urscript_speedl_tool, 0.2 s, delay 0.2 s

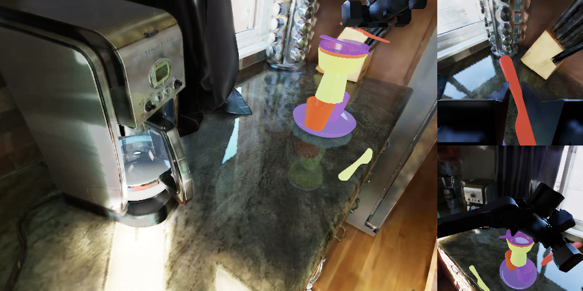R 419 172 828, -11 58 81, 99 1 13, 14. Camera 427, 1 60 80, 100 -2 0

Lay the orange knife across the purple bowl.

speedl(in_tool([-0.140, -0.185, -0.238, -0.11, -0.16, -0.07]), a=5)
rq_move(225)
